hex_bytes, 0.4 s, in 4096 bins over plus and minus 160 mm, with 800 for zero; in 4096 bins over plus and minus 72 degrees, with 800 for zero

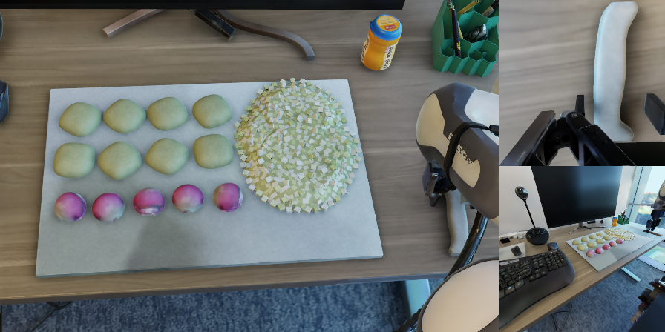R 377 844 484, -3 100 -2, -100 -3 2, 63. Camera 861, 5 84 54, 100 -6 0

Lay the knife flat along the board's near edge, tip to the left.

7FE7FB7FC8027FD807BFF
